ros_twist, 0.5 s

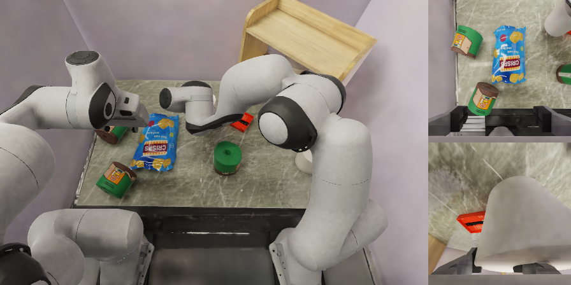R 558 17 160, 49 -52 -70, 73 69 0, 32. L 326 303 315, -1 2 -100, -2 -100 -2, 78. Camera -102 18 952, 51 -3 -86, -1 -100 3

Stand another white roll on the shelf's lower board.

right_twist: {linear: {x: -0.017, y: -0.143, z: 0.187}, angular: {x: 0.00, y: 0.00, z: 0.00}}
right_gripper: {position: 0.027}
left_twist: {linear: {x: 0.000, y: 0.000, z: 0.000}, angular: {x: 0.00, y: 0.00, z: 0.00}}
left_gripper: {position: 0.078}
